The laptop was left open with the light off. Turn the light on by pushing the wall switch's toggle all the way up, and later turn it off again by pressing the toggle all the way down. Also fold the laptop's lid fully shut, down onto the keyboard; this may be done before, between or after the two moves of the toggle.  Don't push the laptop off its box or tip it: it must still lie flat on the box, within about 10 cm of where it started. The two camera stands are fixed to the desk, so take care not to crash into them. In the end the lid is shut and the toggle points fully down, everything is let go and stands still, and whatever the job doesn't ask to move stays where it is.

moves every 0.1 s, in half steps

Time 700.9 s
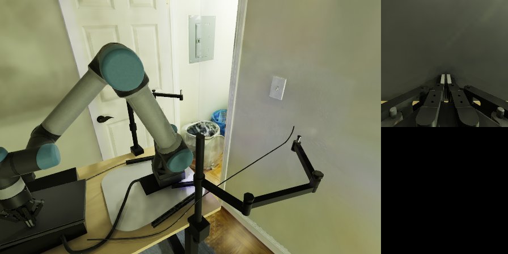C530 R362662359500600500591500541001

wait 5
R500502500
R500504500
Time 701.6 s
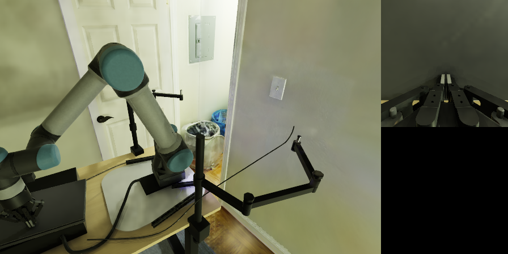C530 R362663359500600500591500541001

R500504500
R500504500
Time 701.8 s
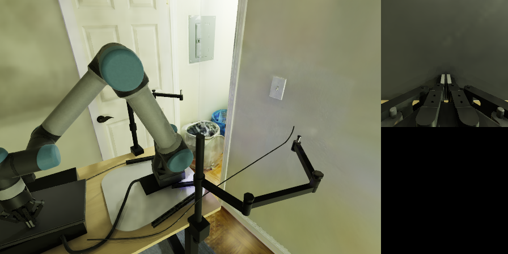C530 R362663359500600500591500541001

R500500500
hold
R501498502
R501496502
R501494502
R500496500
R500496500
R498494501
R498494501
R498496501
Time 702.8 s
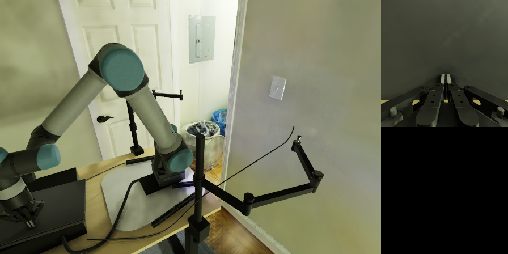C530 R362663359501600500591499542001

hold
hold
R513484494500498500531
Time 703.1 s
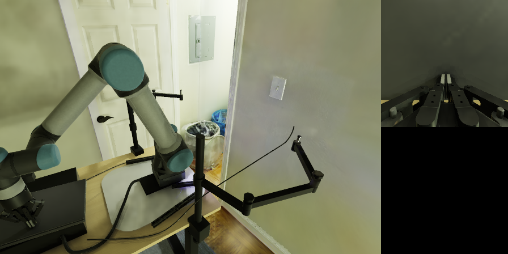C530 R362662359501600500591499542001

R528472489500498500531
R552450479502496499530
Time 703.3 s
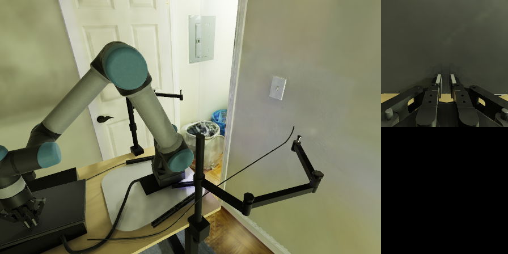C530 R365659357501600500591499542019

R567440475501494497518
R588422466501490497506
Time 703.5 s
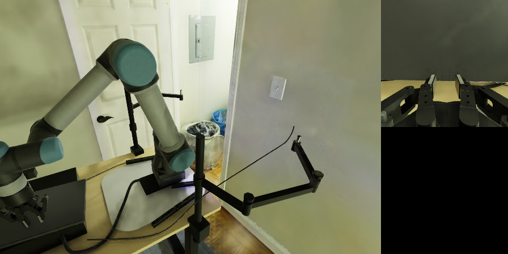C530 R371653355501600501590498544031

R600412464501488497500
R613402460500486500500
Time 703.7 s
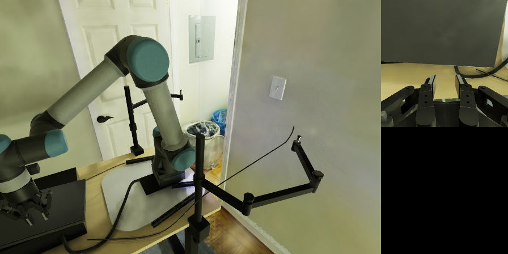C530 R381645351502600501588498548031

R616398463500486500500
R619396465499484503500
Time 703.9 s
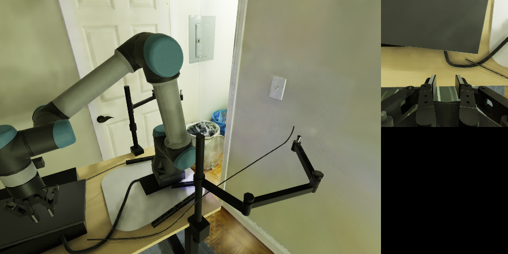C530 R391635348502600501585498552031

R619396467499484503500
R622398468497482503500
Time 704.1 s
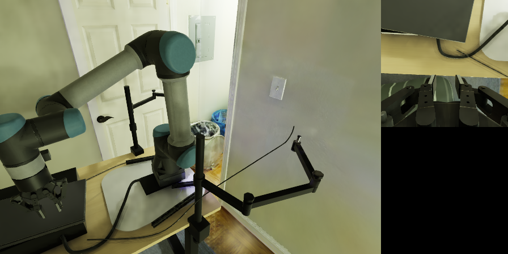C530 R402626345501600500582499557031

R621398472494482502500
R624398475492480502500
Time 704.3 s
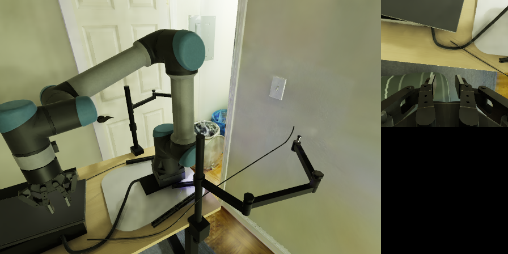C530 R413617343500600499579501561031

R624398480492480502500
R627400483491478505500
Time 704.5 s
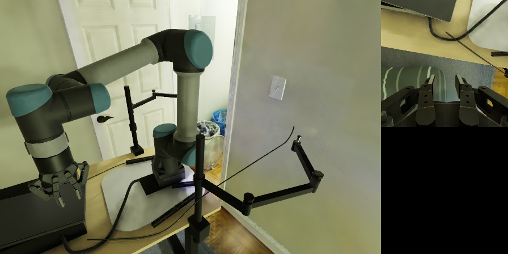C530 R425608341500600496575503566031

R627402485489476504500
R631404490487474504500
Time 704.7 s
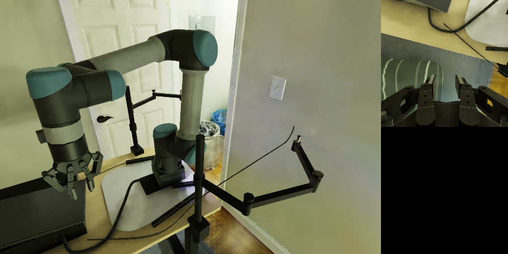C530 R436599339499600492569506572031

R632406494486474502500
R634410500486474502500
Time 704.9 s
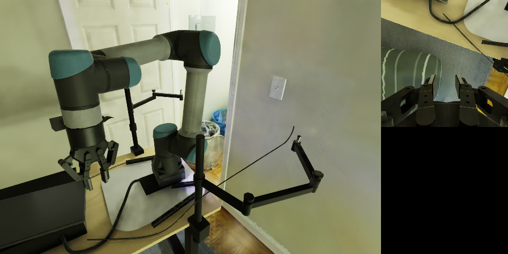C530 R445592339498599489564509576031

R635412502484472503500
R638414507482470504500
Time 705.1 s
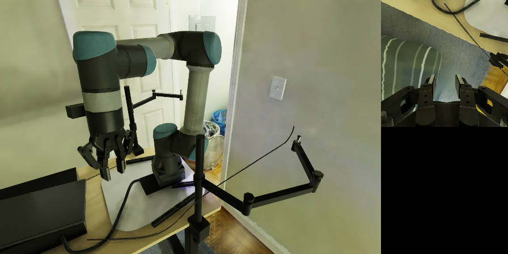C530 R461582339499598483556515582031

R640416512482470502500
R641422516481468500500
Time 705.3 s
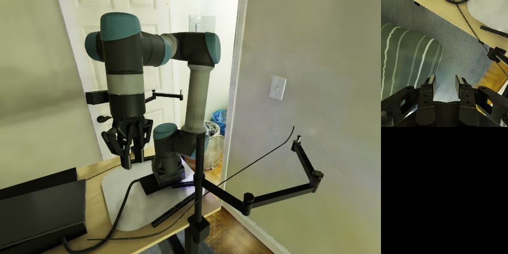C530 R474575341501597477547520586031

R643426520479466498500
R646430525476464497500
